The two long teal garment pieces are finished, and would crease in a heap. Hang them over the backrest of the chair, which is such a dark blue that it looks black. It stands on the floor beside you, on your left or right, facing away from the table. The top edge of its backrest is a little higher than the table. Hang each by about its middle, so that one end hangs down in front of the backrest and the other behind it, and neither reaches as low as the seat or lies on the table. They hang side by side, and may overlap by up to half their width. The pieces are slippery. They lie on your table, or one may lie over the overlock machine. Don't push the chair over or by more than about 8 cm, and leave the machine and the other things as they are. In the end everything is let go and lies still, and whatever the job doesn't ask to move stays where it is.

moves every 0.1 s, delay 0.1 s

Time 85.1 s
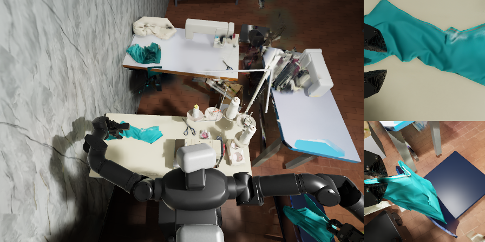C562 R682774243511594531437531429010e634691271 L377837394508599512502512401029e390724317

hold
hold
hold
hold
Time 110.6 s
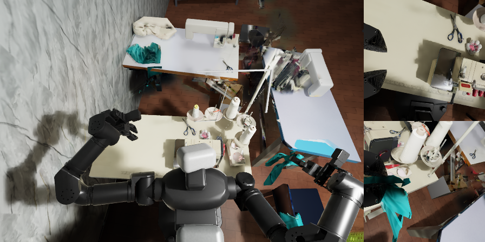C562 R641741317489580559582541460010e595679228 L432747354530595505519500402029e384698276

R540513482490520497492 Le503493496
R537513480492519500492
R534513478496519506492e509492515
R531513479499520511492
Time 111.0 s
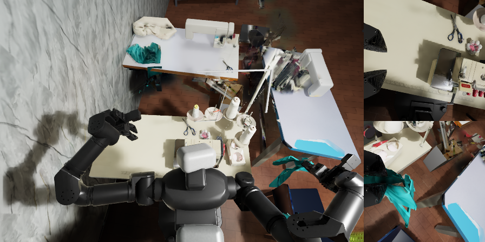C562 R657746310506587550568533434010e595672235 L432747354530595505519500402029e385696275

R529514479501520513492
R528514477501519512492
R526514475501519512492
R525514475501520512492
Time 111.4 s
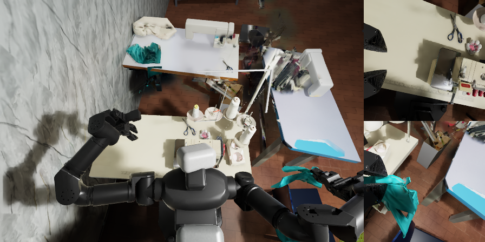C562 R668751302504587550541544420010e602671240 L432747354530595505519499402029e385696275

R524514474501520512492
R523514473500520513492 Le503495497
R523514473500519513492 Le503495497
R523515472500519512492
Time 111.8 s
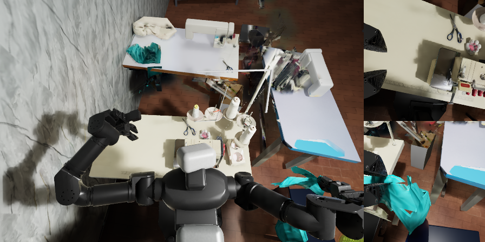C562 R676757292501586552508551415010e611673248 L432747354530595505518500402029e385695275

R523515472500520512492e530513531
R523514471500520512492e534520534
R515510478498512506492
R507505488497504501492
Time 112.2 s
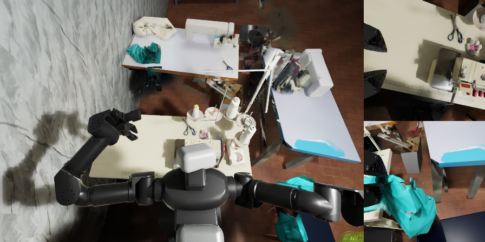C562 R684762283500584554478552418010e623679258 L432747354530595505519500402029e386695274

R502499498
hold
hold
hold
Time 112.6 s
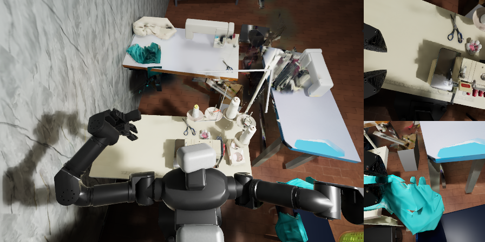C562 R685763282500585552476551417010e624680259 L432747354530595505519500402029e386695274

hold
hold
hold
hold
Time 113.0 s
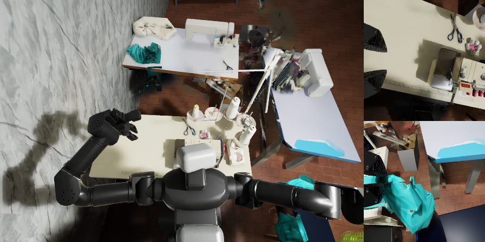C562 R685762282501585552476551417010e624680259 L432747354530595505519500402029e386695274

hold
hold
hold
hold
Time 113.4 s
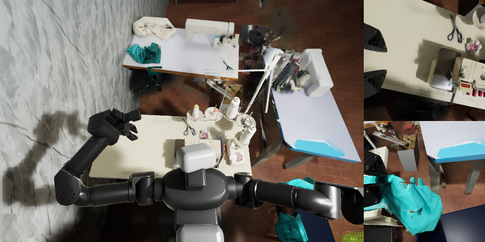C562 R685762282501585552476551417010e624680259 L432747354530595505519500402029e386695274

hold
hold
hold
hold
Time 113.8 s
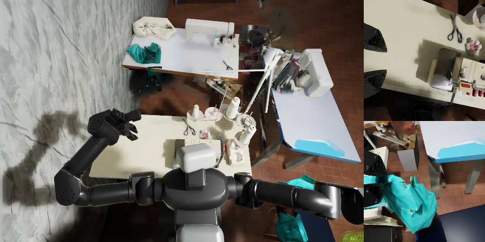C562 R685762282501585552476551417010e624680259 L432747354530595505519500402030e386695274

hold
hold
hold
hold
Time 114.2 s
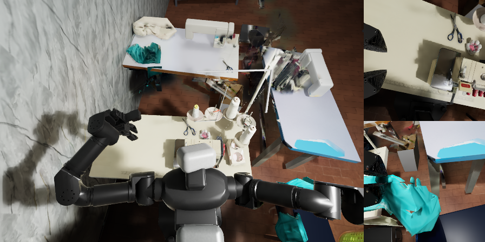C562 R685762282501585552476551417010e624680259 L432747354530595505519500402030e386695274

hold
hold
hold
hold
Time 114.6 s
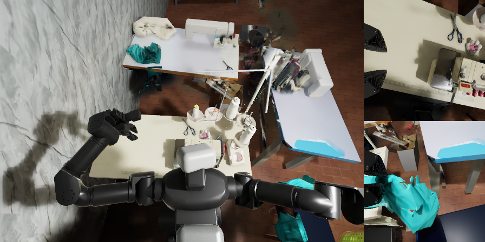C562 R685762282501585552476551417010e624680259 L432747354530595505519500402030e386695274

hold
hold
hold
hold
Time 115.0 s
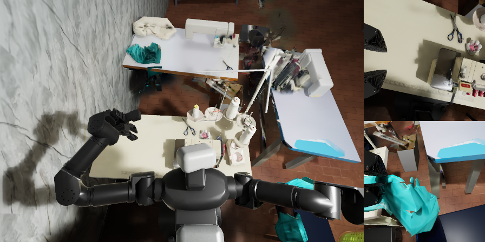C562 R685762282501585552476551417010e624680259 L432747354530595505519500402030e386695274

hold
hold
hold
hold
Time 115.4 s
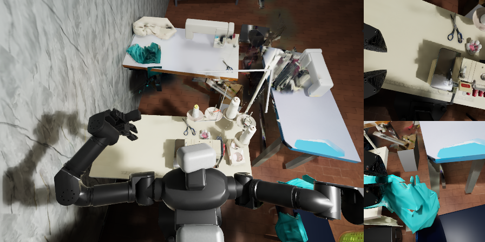C562 R685762282501585552476551417010e624680258 L432747354530595505519500402030e386695274

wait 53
R502517499502500498492
R503533497503500497492
R498541498503500499492e504507495
R500541498503500498492e506509498
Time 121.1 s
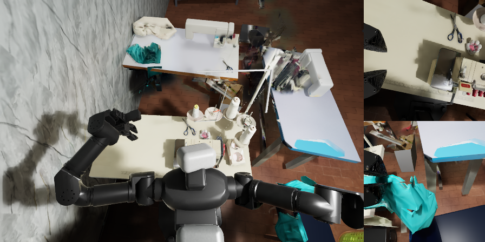C562 R687771281504584555478554419009e624681256 L432747354530595505519500402030e386695274

R496543497502500498492
R494542498503500498492
R488539502502500498492
R484536505501500498492
